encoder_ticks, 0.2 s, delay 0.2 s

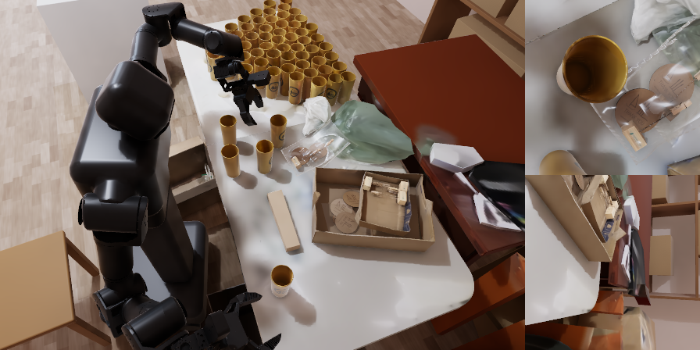R joints 8 -11 -56 -139 -3 55 78, 371 -429 239, 88 39 -26, 40 -91 0, 94. L joints 56 86 63 -130 126 60 42, 368 313 150, 43 -14 -89, -29 -96 1, 94. Camera 322 -656 1154, 4 57 -82, 100 -5 1
2139,1918,1414,463,2012,2669,2931,94,2686,3027,2765,563,3482,2728,2524,94

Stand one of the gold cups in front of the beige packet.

2139,1918,1414,463,2012,2669,2931,94,2691,3130,2636,620,3390,2499,2491,94
